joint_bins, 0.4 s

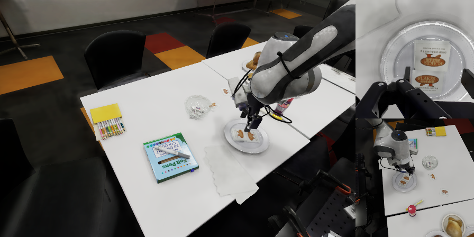R joints 22 21 -21 -138 19 157 111, 491 -21 79, 0 0 -100, 78 -62 0, 72. Camera 258 532 618, 53 -46 -71, -60 -80 7

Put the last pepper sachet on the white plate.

140 97 111 121 99 107 149 212
